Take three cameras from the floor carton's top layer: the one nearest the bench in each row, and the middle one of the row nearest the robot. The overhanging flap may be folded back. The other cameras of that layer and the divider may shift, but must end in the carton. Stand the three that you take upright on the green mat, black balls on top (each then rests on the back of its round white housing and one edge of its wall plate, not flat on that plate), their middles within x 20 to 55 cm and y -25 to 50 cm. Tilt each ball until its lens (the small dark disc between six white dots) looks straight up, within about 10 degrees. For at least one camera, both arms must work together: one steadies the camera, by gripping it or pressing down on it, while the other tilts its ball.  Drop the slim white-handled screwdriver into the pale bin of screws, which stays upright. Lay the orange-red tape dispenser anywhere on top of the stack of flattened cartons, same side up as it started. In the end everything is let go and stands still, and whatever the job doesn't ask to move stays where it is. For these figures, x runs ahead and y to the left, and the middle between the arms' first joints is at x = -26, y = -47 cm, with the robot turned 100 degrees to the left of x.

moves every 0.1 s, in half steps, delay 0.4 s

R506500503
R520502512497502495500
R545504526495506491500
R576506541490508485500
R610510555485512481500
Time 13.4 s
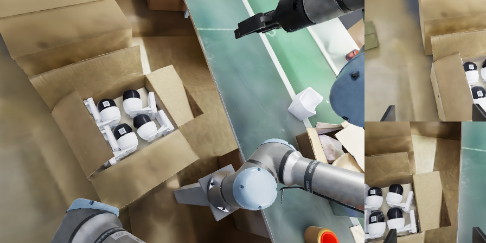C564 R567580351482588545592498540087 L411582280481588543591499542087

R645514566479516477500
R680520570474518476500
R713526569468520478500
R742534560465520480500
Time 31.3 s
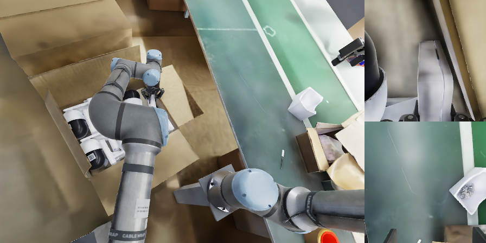C564 R669597356500600500599500515087 L520762387508594466598499521025

hold
hold
hold
hold
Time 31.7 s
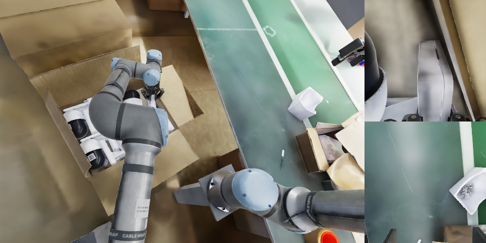C564 R669597356500600500599500515087 L520762387508594466598499521025

L495496498
L491490500
L491478500
L491466500
L492456502
L493448504
L497442506
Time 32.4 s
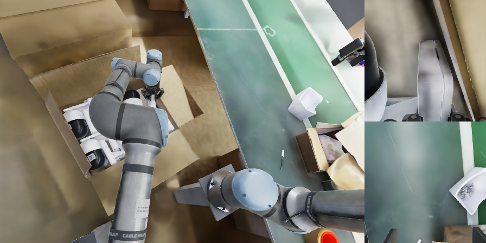C564 R669597356500600500599500515087 L520762387508593465598499520025

L497440508
L497440508
L497440508
L497438508
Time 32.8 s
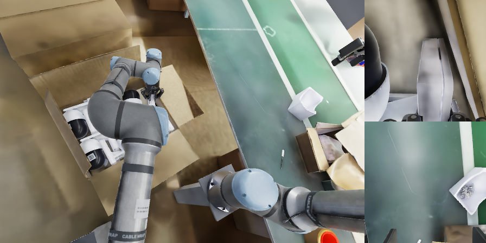C564 R669597356500600500599500515087 L519758386508593464598500520025

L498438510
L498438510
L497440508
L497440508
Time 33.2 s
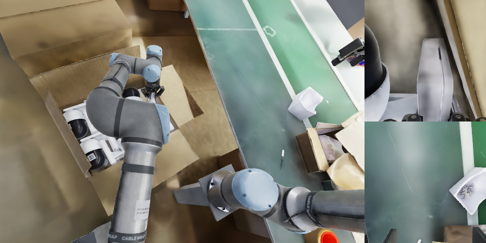C564 R669597356500600500599500515087 L519752386508593464598500520025

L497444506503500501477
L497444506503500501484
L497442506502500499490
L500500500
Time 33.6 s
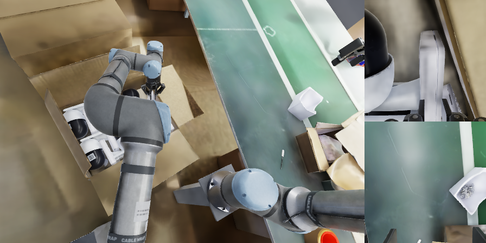C564 R669597356500600500599500515087 L519746386508593465598500520016

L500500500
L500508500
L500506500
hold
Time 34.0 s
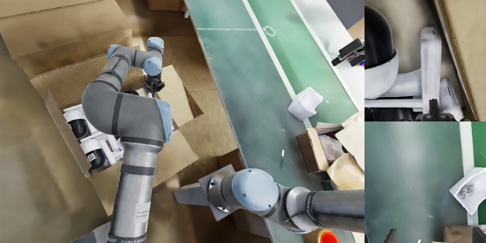C564 R669597356500600500599500515087 L519740386507593465598500520000

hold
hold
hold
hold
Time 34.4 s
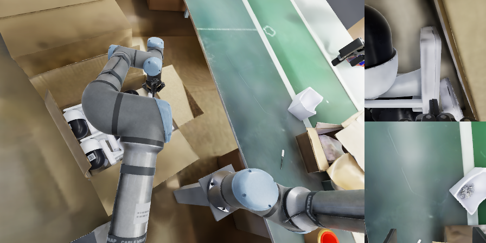C564 R669597356500600500599500515087 L519742386508593465598500520000

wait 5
L500498500499500503540
L500498500499500503540
L500500500499500503540
L500500500500500500540
L502504499500500500531
L502504499500500500515
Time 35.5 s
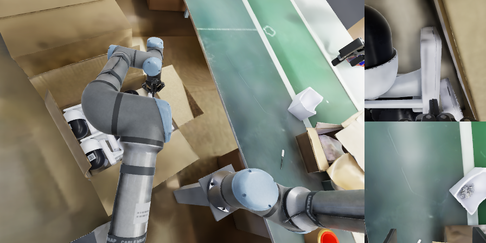C564 R669597356500600500599500515087 L519741386508593465598500520000

hold
hold
hold
hold
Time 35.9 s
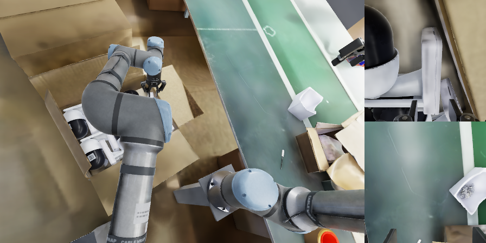C564 R669597356500600500599500515087 L519741386507593465598500521040

hold
hold
hold
L501510497
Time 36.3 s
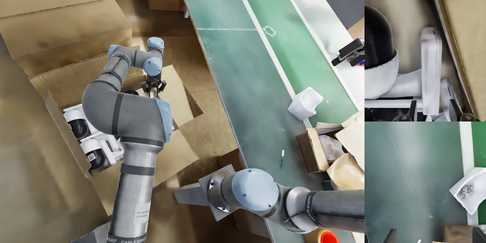C564 R669597356500600500599500515087 L519742386507594465598500520041

L501522497
L501526497
L502534495497500499500
L503538494
L502534495
L503538494
L503540494
L503534496
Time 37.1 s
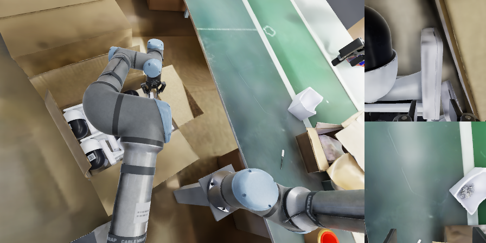C564 R669597356500600500599500515087 L519745386507593465598500521041

L503534496497500499500
L501534497
L501536497
L501538497
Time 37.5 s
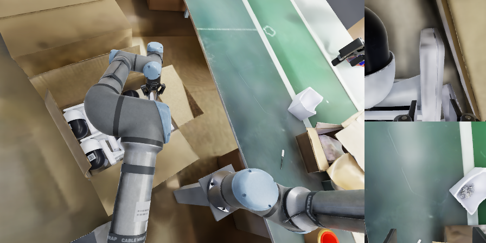C564 R669597356500600500599500515087 L520750385507593464598500521041

L499538498
L499538498
L500538500
L500538500
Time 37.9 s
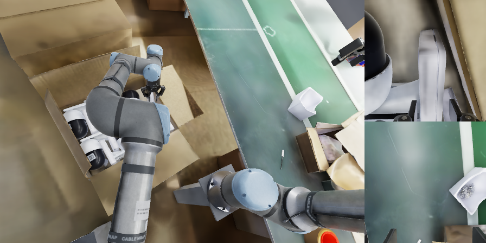C564 R669597356500600500599500515087 L520754385508593464598500521041

L500538500
L500540500
L500530500
L500520500
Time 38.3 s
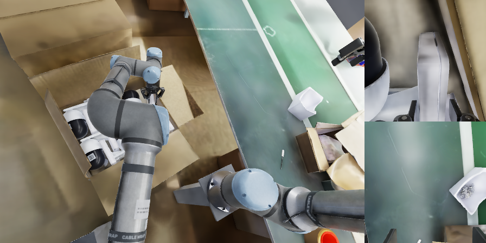C564 R669597356500600500599500515087 L520759385508593463598500521041

L500512500
L499506498
L499504498500500500460
L499502498500500500460
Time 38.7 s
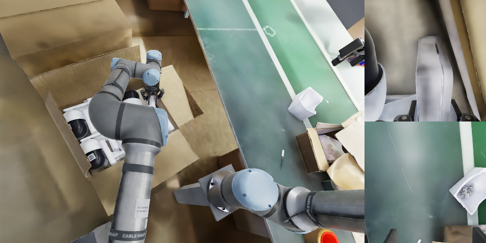C564 R669597356500600500599500515087 L520762385508593463598500521041

L499500498500500500460
hold
L497496499500500500469
L496496500500500500470
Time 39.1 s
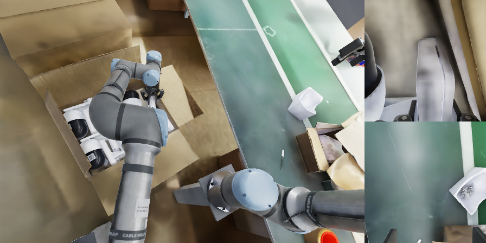C564 R669597356500600500599500515087 L520763385508593464598500521041

L496496500498500501470
L496496500498500501470
L497496499
L497498499
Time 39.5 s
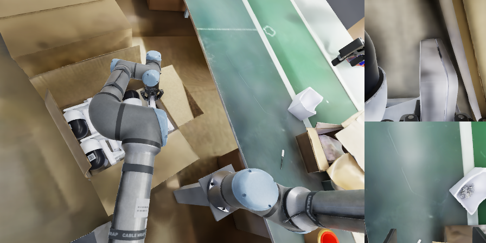C564 R669597356500600500599500515087 L519763385508593464598500520030

hold
hold
L492494502
L487488505
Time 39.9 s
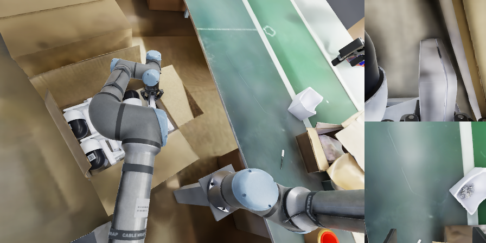C564 R669597356500600500599500515087 L519763385507593464598500520029

L487478505
L488466504
L489456506
L493450504500498500474
L494444505500498500474
L497440508502500499474
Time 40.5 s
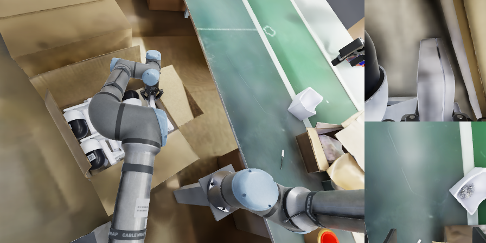C564 R669597356500600500599500515087 L518761385507593463598500520026

L497438508
L499440507
L499438507
L499438507
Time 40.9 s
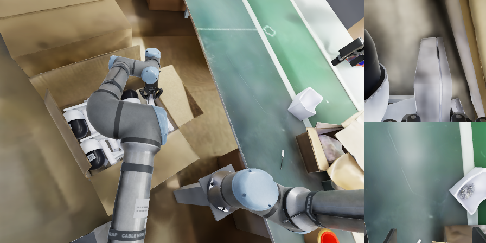C564 R669597356500600500599500515087 L518757385508592462598500521026

L497438508
L497440508
L497440508
L497438508
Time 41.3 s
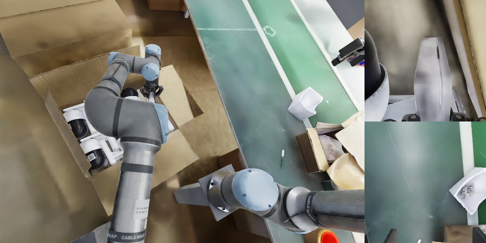C564 R669597356500600500599500515087 L518751385508592462598500520026

L499438507
L499438507
L499438507
L499440507
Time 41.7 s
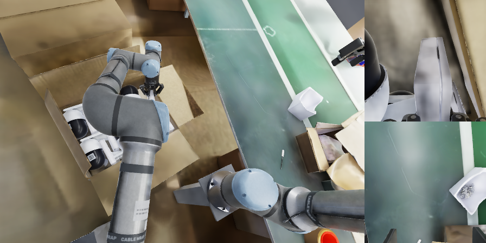C564 R669597356500600500599500515087 L517746385508592462598500520026

L499450507
L499462507
L499474507
L499480507
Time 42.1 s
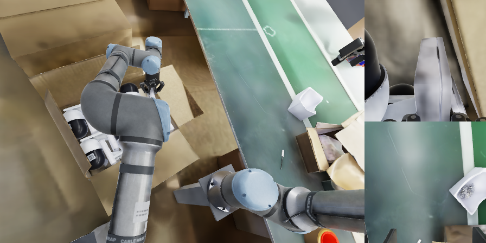C564 R669597356500600500599500515087 L517739385508592462598500520026

L499484507
L499486507
L498490505
L499494503
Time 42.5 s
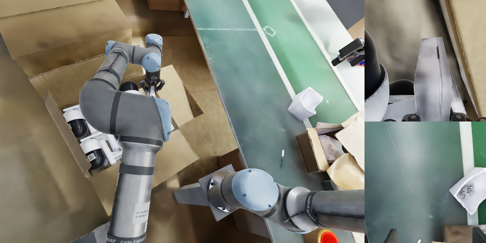C564 R669597356500600500599500515087 L517737385508592463598500520026

hold
hold
hold
L500504500
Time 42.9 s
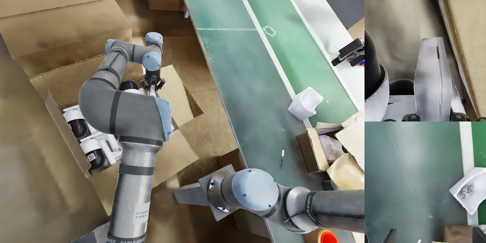C564 R669597356500600500599500515087 L517735386508593463598500520026

L500504500
L500504500
L500504500
L499504498
L501504497
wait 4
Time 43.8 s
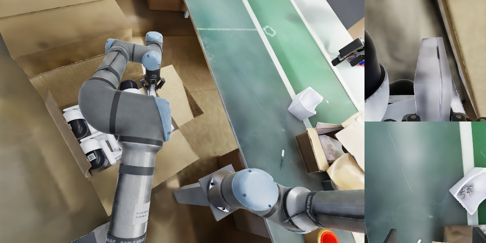C564 R669597356500600500599500515087 L517735386508593463598500520026

hold
L534458530513508495490
L622340594545528478490
L622340594545528478490
L726184646582556459490
L688232613568546466490
L649286585554538474490
L716170583577556466490
L670236557561544475490
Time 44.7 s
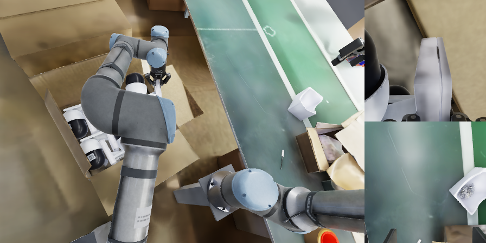C564 R669597356500600500599500515087 L532716398513597480599488507026

L640280544550536478490
L682200528567548474490
L639268515551538480490
L611312509541530483490
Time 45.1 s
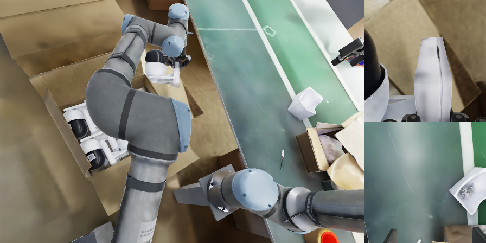C564 R669597356500600500599500515087 L554684408524597503596477483026

L606310500541530483490
L572368498528520490490
L554400499520516492490
L533434498513510495490
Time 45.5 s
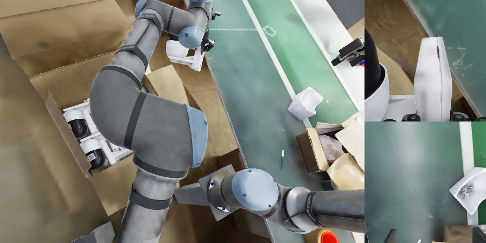C564 R669597356500600500599500515087 L571657411534592519589474463026

L518462500508506498490
L510472502506502499490
L506478503
L504482503
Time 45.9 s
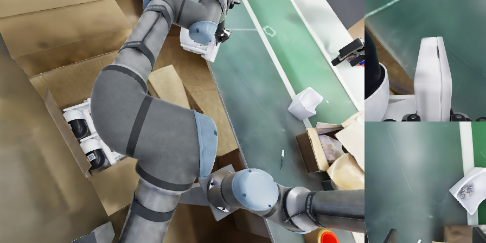C564 R669597356500600500599500515087 L578646410538589524586475456026

L502490504
L501494502
hold
hold
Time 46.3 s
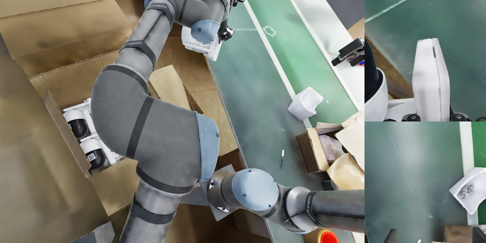C564 R669597356500600500599500515087 L579643410539589525585475454025

L499504498
L499504498
L499504498
L499504498
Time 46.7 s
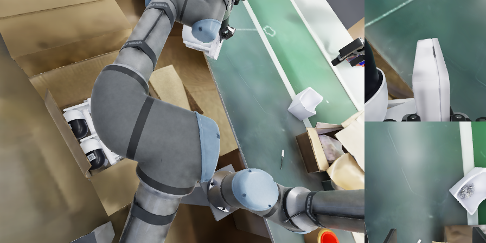C564 R669597356500600500599500515087 L579642411539588526585476454025

L499504498
L500504500
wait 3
L510504502501502497490
L538508503506506495490
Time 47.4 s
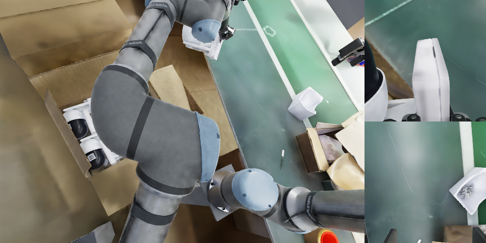C564 R669597356500600500599500515087 L579643410539588526585476454025

L581516503514512488490
L633524500524520481490
L684530489532528474490
L728536473541536470490
L758540450547542464490
L708530454537534471490
L717528431540538468490
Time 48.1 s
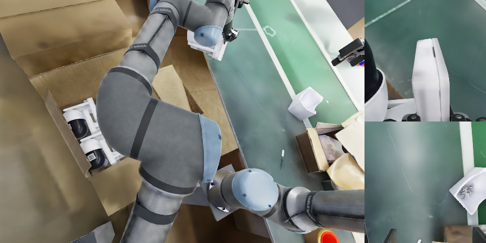C564 R669597356500600500599500515087 L590644411545584529581474448025

L722528406541542467490
L735528379546546462490
L687522395536538470490
L680522378536538470490
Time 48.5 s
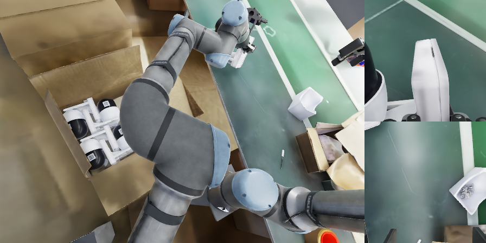C564 R669597356500600500599500515087 L618649406561572534569475432025

L664522369534536471490
L654522363534536471490
L635520366531534473490
L602516392525526478490
